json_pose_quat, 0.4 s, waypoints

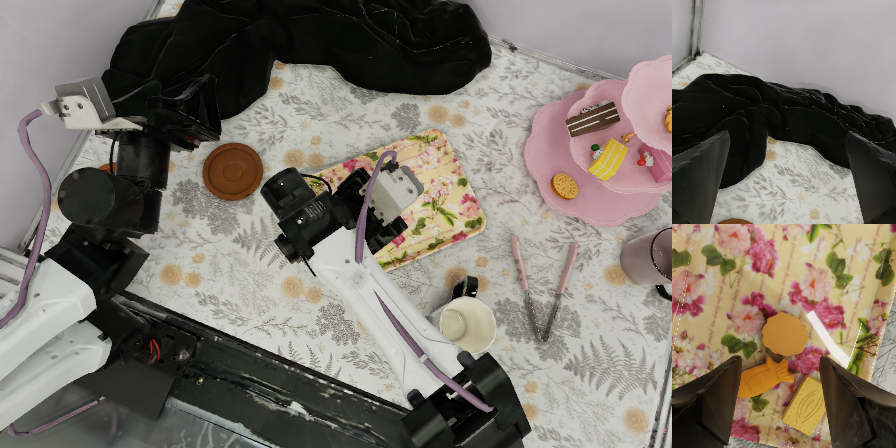R 318 9 75, 60 -37 -70, -54 -84 -2, 58. L 351 299 258, 96 26 10, 20 -90 39, 86. Camera 153 2 765, 19 8 -98, 36 -93 0
{"right": {"position": [0.318, 0.009, 0.075], "rotation": [0.100, 0.884, -0.265, 0.372], "gripper": 0.058}, "left": {"position": [0.351, 0.299, 0.258], "rotation": [0.050, 0.634, 0.217, 0.741], "gripper": 0.086}}

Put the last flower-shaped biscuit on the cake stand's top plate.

{"right": {"position": [0.316, 0.012, 0.078], "rotation": [0.134, 0.865, -0.274, 0.398], "gripper": 0.059}}
